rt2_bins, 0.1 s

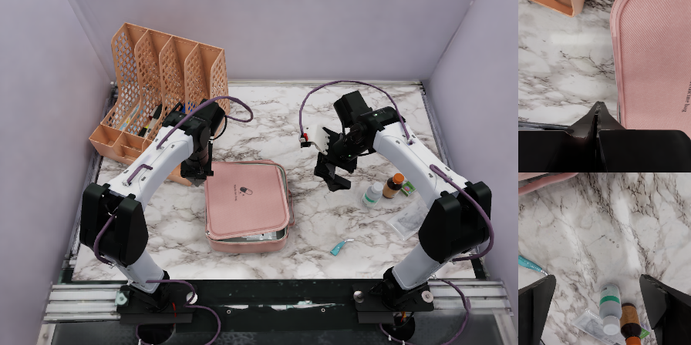R 296 -156 158, 10 39 -92, 97 -22 1, 88. L 279 204 146, 21 11 -97, 1 -99 -11, 0. Camera -172 50 968, 50 -1 -87, -1 -100 1

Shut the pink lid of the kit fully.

0 124 137 123 131 128 133 1 128 130 119 127 130 128 255
